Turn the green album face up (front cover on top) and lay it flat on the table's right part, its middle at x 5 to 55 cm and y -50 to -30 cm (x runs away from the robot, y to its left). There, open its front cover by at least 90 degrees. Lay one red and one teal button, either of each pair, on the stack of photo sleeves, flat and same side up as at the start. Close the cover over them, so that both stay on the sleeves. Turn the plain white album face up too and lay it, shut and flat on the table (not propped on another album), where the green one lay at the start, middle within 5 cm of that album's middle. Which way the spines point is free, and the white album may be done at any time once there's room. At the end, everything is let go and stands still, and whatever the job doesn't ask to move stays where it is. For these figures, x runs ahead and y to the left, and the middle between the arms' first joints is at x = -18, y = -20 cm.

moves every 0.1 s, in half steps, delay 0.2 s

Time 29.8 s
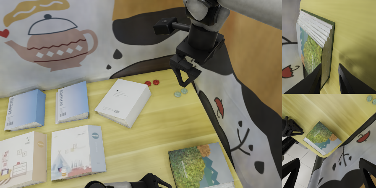C551 R528612353497600499558503581089e569548290 L519694310580555523447584484025e421616265

L497500514501510502500e503508505
L497500512501510502500e501510502
L497504505
L498512493
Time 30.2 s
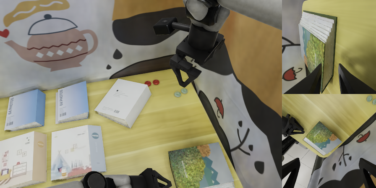C551 R528612353497600499558503581089e569548290 L519692314582553519448585489025e422616267

L499508496
L499508496
L499508496
L499506496
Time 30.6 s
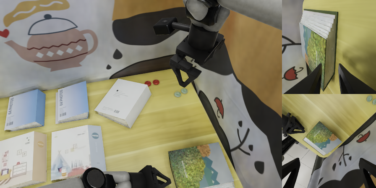C551 R528612353497600499558503581089e569548290 L518692314583554518447584490025e422616267

L500504498
hold
hold
hold
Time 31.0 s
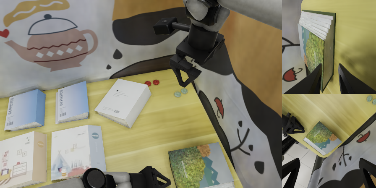C551 R528612353497600499558503581089e569548290 L518693314582554517446584490025e422616267

hold
L506502501502500500500
L514504503504500499500
L518504502504500499500
L516502504504500499500
L511500505504500501500
L511500507
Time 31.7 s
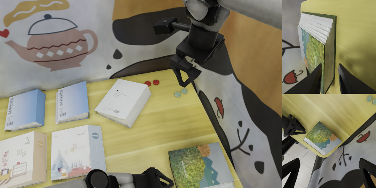C551 R528612353497600499558503581089e569548290 L521694313582554517446584492025e423618268

L511500507504500501500
L511500505e501516496
L509502504e501516494
L511500505502498499500
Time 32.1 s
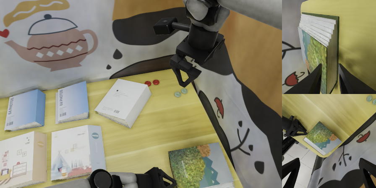C551 R528612353497600499558503581089e569548290 L523694314582555518445584494025e423619268

L511494505
L511494505
L513492507
L515492508
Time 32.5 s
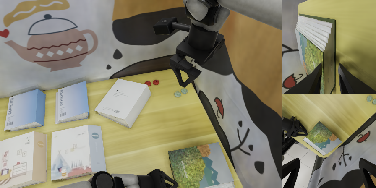C551 R528612353497600499558503581089e569548290 L524696313581555518445583494025e424621268

L513492507504500499500
L512492509
L512494509
L509494506500498498495
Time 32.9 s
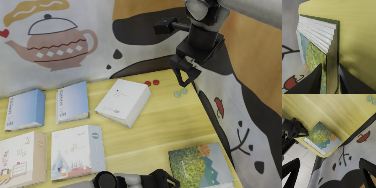C551 R528612353497600499558503581089e569548290 L526696314582555518445583495025e424622268

L504494507500498498495
L500494508502498499490
L500494508502498499490
L502494509500498498492
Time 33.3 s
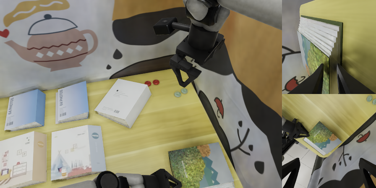C551 R528612353497600499558503581089e569548290 L527696313582555518445583496019e425623269

L500494508500498498494
L501496506500498498495
L501496504500498500495
L500498502500498500495
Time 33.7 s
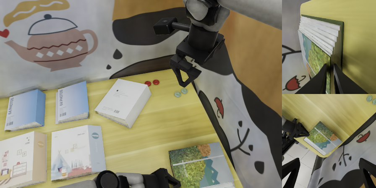C551 R528612353497600499558503581089e569548290 L527695314582554518445584496010e425623269

L499498504500498500505
hold
hold
hold
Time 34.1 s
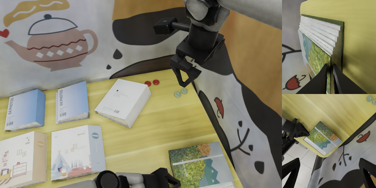C551 R528612353497600499558503581089e569548290 L527695314582554519446584496009e425623269

L500486500490500491500
L500474500477500484500
L500476498479502485500
Re481486483 L499480498479502483500
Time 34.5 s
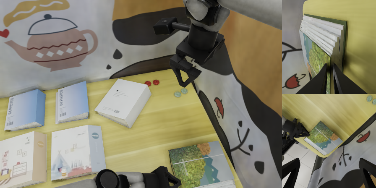C551 R528612353497600499558503581089e569547289 L528693315584552517449585491009e425623269

Re476484480 L499472498475500476500
R494494501 L500480500482500481500
R492492500 L502478499480500481500
R504502499 L504472499473498475500e502524492
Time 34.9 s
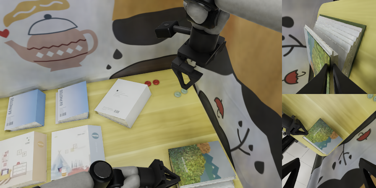C551 R529613353498600498558502581089e567546288 L527689316589544511459588477009e425623269

R504504499e479488483 L502478499482498481500e499526487
Re478488482 L501486494480498481500
R496494501 L499480494473496477500
R494496501 L498484500481498483500
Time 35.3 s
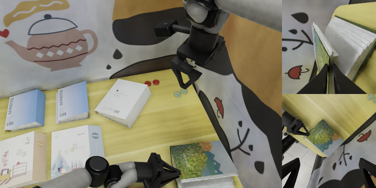C551 R529614353498600498558503581089e566545287 L527684318594533508472589465008e425626269

R502508511 L500490500490500489500
R495514521501502502500 L500492498492500492500
R492516525e475502508 L502490499490498491500
R493522527501502502500e475504508 L502490499492500492500e500514492
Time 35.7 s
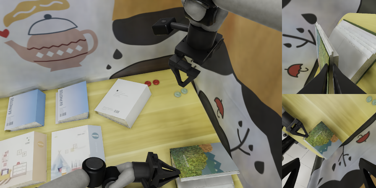C551 R527613354497600499558503582089e564545286 L527681318597525507481587454008e426628268

R492516527 L500490498492500492500e500514492
R488512526504500501500 L501492496490500491500
R492518527504500501500 L501490494490500491500
R495518528504502501500 L499490496492500492500
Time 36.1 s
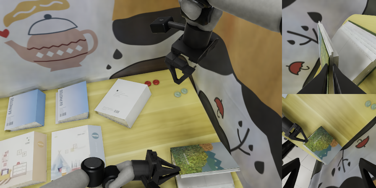C551 R525615359495600500559504581089e560546289 L527680319597521508486585449008e426629268

R493516527503502503500 L499492498491500494500
R492516527 L499492498489502495500
R492518527504502501500 L500490500489502495500
R491518529 L500492500489502495500
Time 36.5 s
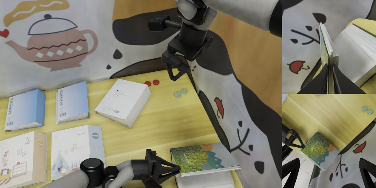C551 R524618363493600501559503581089e559548292 L527678320598518508490582443008e426629267

R491516529504500501500 L500492500491502496500
R489518528503500503500 L500492500491502496500
R493516529 L498490500491502496500
R495516528504502501500 L500490500491500496500
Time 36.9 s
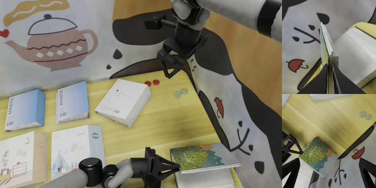C551 R521621368491600503560503580089e556551296 L526677321598516507492578437008e426629268

R492516525504500501500 L500490502491500496505
R493516527506500501500 L500492502491502496500
R493516529 L498492501491502496500
R493516529504502501500 L498492501489502495500
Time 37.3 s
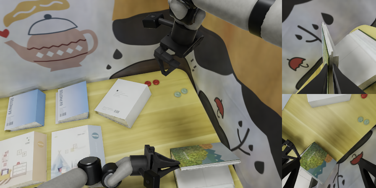C551 R519624373489599505560503580089e555554299 L526675322599514508495574433007e426629268

R491516529 L500492502488502497500
R491518529504500501500 L500492502490502498500
R491518529 L500492502491502496500
R492516525504500501500 L500492502491500496500
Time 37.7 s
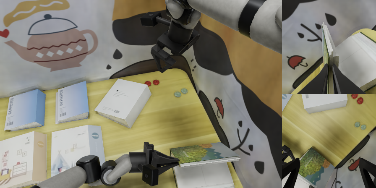C551 R517626378488599507561502579089e552557302 L526673324599512507496568427007e426628269

R492514525504500501500 L500492502491500496500
R492514527504500501500 L500494502490500498500
R491516529506500501500 L499494504490500498500
R488518526 L499494504490502498500
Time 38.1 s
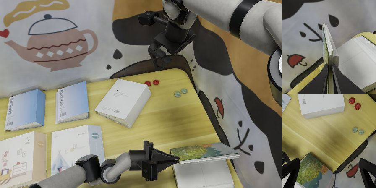C551 R516629383486599509562501579089e549560304 L526672325599511507498563423007e426628270

R490518526504500501500 L499494504491502496500
R491516529504500501500 L499494504491500496500
R488516526503500503500 L499494504491500496500
R491516522 L499494504490500498500
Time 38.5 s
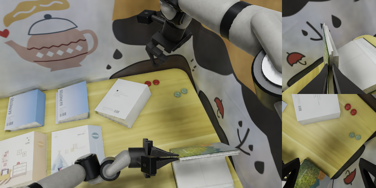C551 R514632388485598512562500578089e546563307 L525671326599509506500558418007e427627270

R491516522504500501500 L499494504490500498500
R490518524 L499494504490500498500
R490518526506500501500 L499496506490500498500
R488520524505500503500 L499496506490500498500
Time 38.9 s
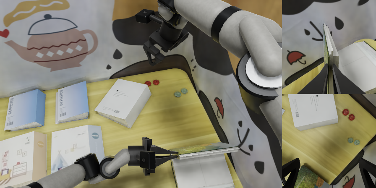C551 R512634393483598513563500577089e543567309 L525669327600508506501552415007e427626271

R490518524 L499496506490500498500
R495518528506500501500 L498496508490500498500
R490518524505500503500 L501496506490500498500
R489516522 L501496506490500498500e500506498
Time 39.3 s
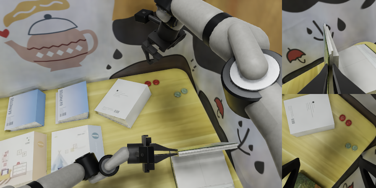C551 R511638398481597516564500577089e538571310 L525669329600506506503546411007e427626271

R493518521506500501495 L501496506490500498500e500506498
R488522518505498503495 L499498506490502498500
R493522521507500506493 L499496504491500496500
R496522524507502504500 L499498506490500498500
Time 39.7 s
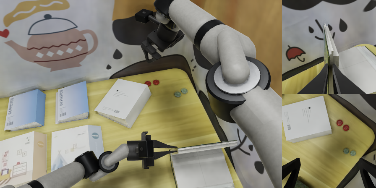C551 R509641402478596519565500576086e534575311 L524668331600506506503539408007e427626271

R498520524508502502500 L500498508488500497500
R497522522508500502500 L500498508488500497500
R491524520507498504500e513510513 L499498506490500498500
R497518522508500502500e526508519 L499500506492500498500
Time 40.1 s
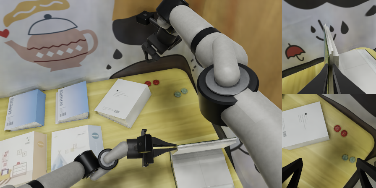C551 R509646406474594522566500575081e532579313 L524667332600504506504532405007e427626271

R509520521508502502495 L499500506490502498500
R515524516508504502495 L500500508490500498500
R511528515509502504490 L500500508490500500500
R506524516509502504493 L500500508490500500500
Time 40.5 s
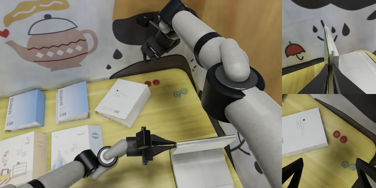C551 R508650409471592526567500574077e535581315 L524667334600503505505525403007e427626272

R508522516509502504500 L498500508490502500500
R508524516509502506500 L498502508490502498500
R507526514509502506500 L498502508490500498500
R509524513507504504500 L498502508490500500500
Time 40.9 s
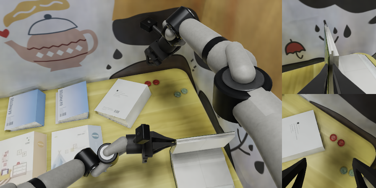C551 R509655412467589531569500573069e540584317 L524666336600502505505518402007e428626272

R510526509507504504495 L498502510490500500500
R509524506509502504495 L498502508490502500500
R515528506509502504490 L498502508490500498500
R521528507509504506490 L498502508490500498500
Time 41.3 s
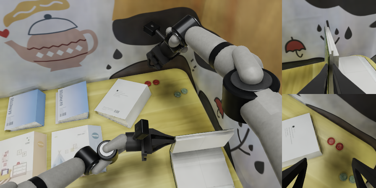C551 R510660414464586536570500571066e545587318 L523666337600501505505511401007e428626273

R519528507509504506493 L498504510490500498500
R518528504509504506500 L498504510490500500500
R516530504509504504500 L498502510490500500500
R514526503507504504500 L498502508490500500500
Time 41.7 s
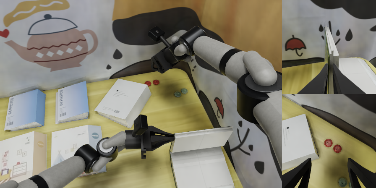C551 R513665415460582541572500570054e552589319 L523666339600500505505504400007e428626273

R514526501507502504495 L498504508490500498500
R512526501507502506495 L498504508490500498500
R516530502507504506490 L498504510490500498500
R516532502507504506490 L497502512490500500500
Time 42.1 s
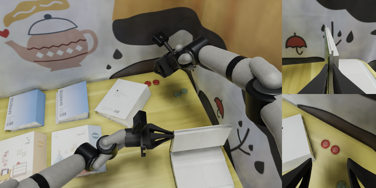C551 R515670416457578546573499569051e557592319 L523666341600499505505497400007e429626274

R515532499507504506493 L498504510490500500500
R515532499507504506500 L498504510490500500500
R515532499507504504500 L498506510490502498500
R512530501507504504500 L498504508490502498500
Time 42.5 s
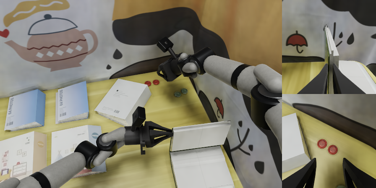C551 R517675416455573550574500567039e561596319 L522666343600498505505489401007e429627275

R506528499 L498504508492500500500
R504526499 L496504507492498500500
R502522499502500500500 L497506505492500498500
R500518500 L497506505494500499500
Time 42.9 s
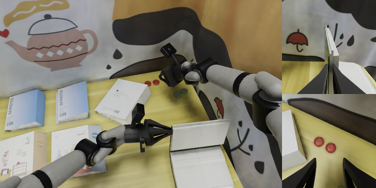C551 R519681416453571553576501565039e563600319 L522666345600497505505483402007e430627275

R500516502 L499506506494500501500
R500514502504500499500 L499504506
R496514499 L499506506496500499500
R499516498 L499506504496500499500
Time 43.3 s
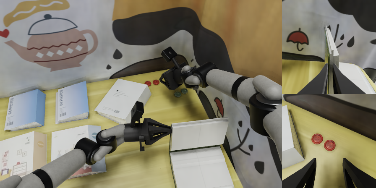C551 R520684416453570554576501565039e562603319 L522666346600497505504478402007e430627276

R498514500 L497504503496500499500
R500510502 L497504505496500501500
R498508501 L497504505
R498510500 L499504504496500499500
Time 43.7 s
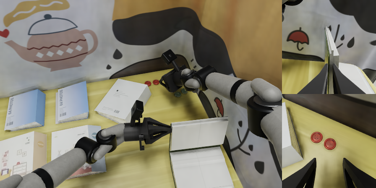C551 R520687416453570555576500565039e562604319 L522666347600496505504476403007e431627276

R498510500502498500500 L499506504
R496510499 L499504504496500499500
R496510501 L499504504
R496510501 L497504503496498501500
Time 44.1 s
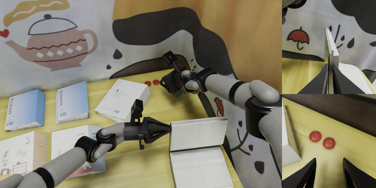C551 R520689416453569555576500564039e561606319 L522667347600496505503474404007e431627277

R496508499502498500500 L497504503
R496510499 L497504503496500501500
R496508499 L500504502
R496504499 L498504501
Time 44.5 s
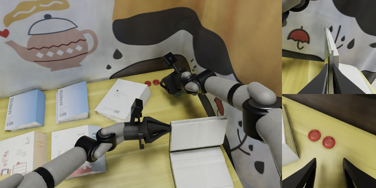C551 R520691416453569555576500564039e560607319 L521667348600495505504471404007e431627277

R494498499 L498504501
R494498501 L498504500
R496498501 L498504500
R496496501 L500504500
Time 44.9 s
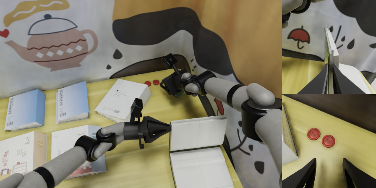C551 R520692416453569555577500564039e560608319 L521667348600495505503470405007e431627277

hold
hold
hold
hold
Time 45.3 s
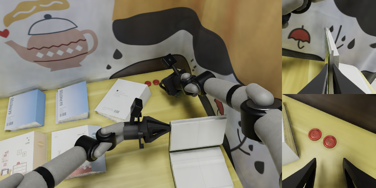C551 R520692416453569555576500565039e559608319 L521667348600496505504470405007e431627277

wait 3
R491510510501500502500
R482520522
R472530522501500502500
R461538509
R464536497
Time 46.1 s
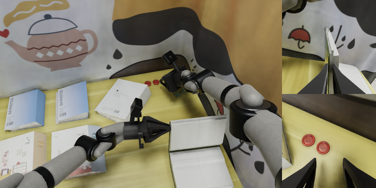C551 R520691421453567558577499564039e554610320 L521667348600496505504470405007e431627277

R487532503
R508528508
R509528506500504498500
R496526501
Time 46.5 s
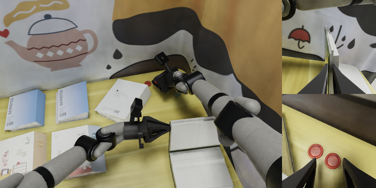C551 R514695423450566556575501566039e550616321 L521667348600496505504470405007e431627277

R489522502
R487518501
R486522499
R491522496
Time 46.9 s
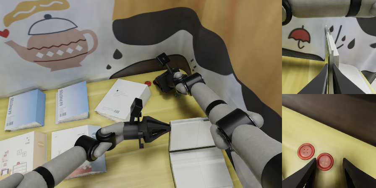C551 R514698425452566558576499564039e551624320 L521667348600496505504470405007e431627277

R492518492496500499495
R494514490496500499495
R500514492496500499492
R504512493496502499492
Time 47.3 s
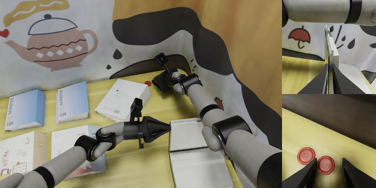C551 R513699426451565558576499565036e549628319 L521667348600496505504470405007e431627277

R504514493496502499492
R503508495498502500492
R505508497498502500492
R506506499500502500492
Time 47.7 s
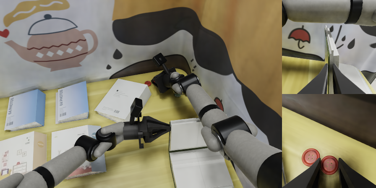C551 R511699426450565557576500565025e549628319 L521667348600496505504470405007e431627277

R505508497499500498492
R501506496500498500492
R501506496500500500493
R501506496498500500494
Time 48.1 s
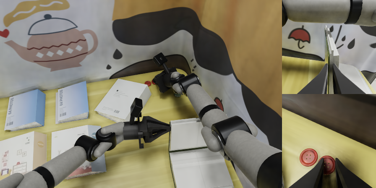C551 R512698426451565558576499565015e549628319 L521667348600496505504470405007e431627277

R501506496498500500495
R501508496498500500495
R499504498500500500495
R500504498
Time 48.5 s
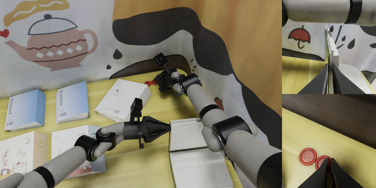C551 R512699426451565558576499565004e549628319 L521667348600496505504470405007e431627277

R500504498
R500504498
hold
R502504499498500500506
